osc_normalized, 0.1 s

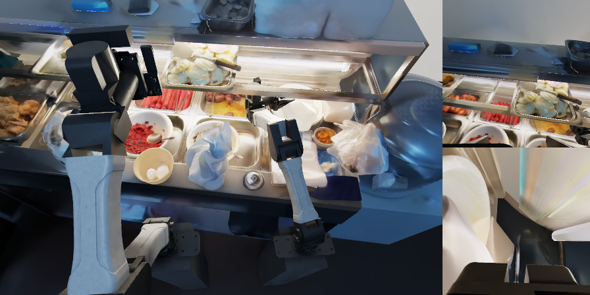R 570 -277 83, 34 -94 -1, 0 -1 100, 0. L 285 224 472, 98 0 -21, 0 -100 2, 74. Camera -164 47 842, 55 -1 -83, -4 -100 -2

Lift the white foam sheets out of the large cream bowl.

[0.003, 0.001, 0.006, -0.002, -0.008, 0.003, 1.00, 0.000, 0.000, 0.000, 0.000, 0.000, 0.000, -1.00]
